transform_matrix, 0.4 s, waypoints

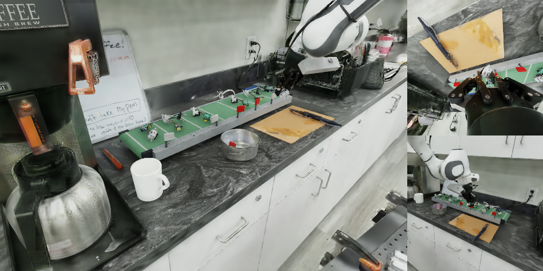R 612 -52 134, 35 -5 -94, 16 99 0, 33. Camera 46 625 425, 75 -45 -49, -52 -86 -1
matrix: -0.924 0.158 0.347 0.612 0.149 0.987 -0.051 -0.052 -0.351 0.004 -0.936 0.134; gripper: 0.033

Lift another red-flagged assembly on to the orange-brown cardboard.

matrix: -0.928 0.111 0.356 0.551 0.102 0.994 -0.044 -0.112 -0.359 -0.005 -0.933 0.073; gripper: 0.000
